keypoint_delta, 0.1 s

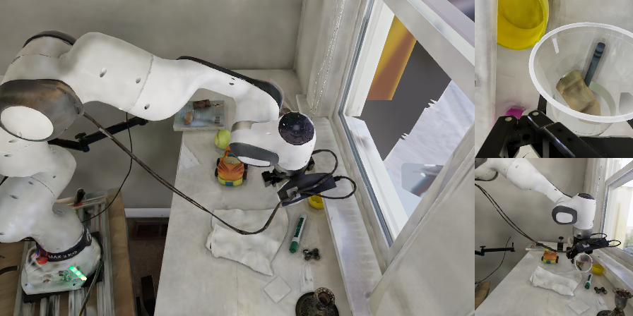R 141 705 615, 9 91 41, -94 22 -27, 76. Camera 742, 0 71 70, 100 0 0

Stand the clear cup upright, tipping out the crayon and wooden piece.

R501500500502500502494500498
